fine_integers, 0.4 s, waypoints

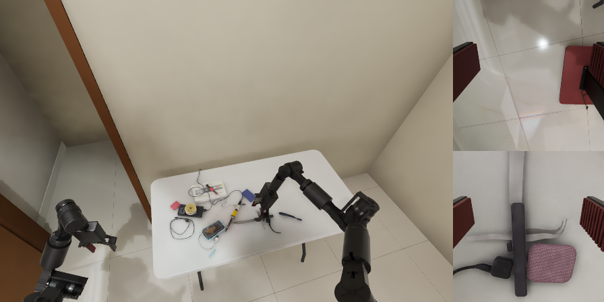R 571 -257 59, -3 27 -96, 99 15 1, 84. L 369 465 143, -2 0 -100, 2 -100 0, 84. Camera -57 -56 1200, 70 -4 -72, -4 -100 1
57071,-25726,5873,-19022,-22262,-2723,8402,36925,46525,14302,31386,281,-238,8402

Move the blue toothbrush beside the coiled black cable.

56203,-26717,5988,-18652,-22581,-2414,8486,36930,46536,14303,31392,273,-236,8535
